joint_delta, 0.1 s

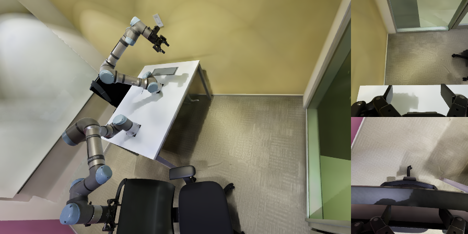R joints -128 -127 -58 -84 90 111, 505 -846 198, 0 0 -100, -52 86 0, 87. L joints -44 -53 -110 -85 70 42, 373 344 425, 49 2 -87, 1 -100 -1, 87. Camera 1159 -544 970, -56 37 -74, 82 38 -42

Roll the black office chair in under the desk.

R518493508506502489501 L500500500500500500501
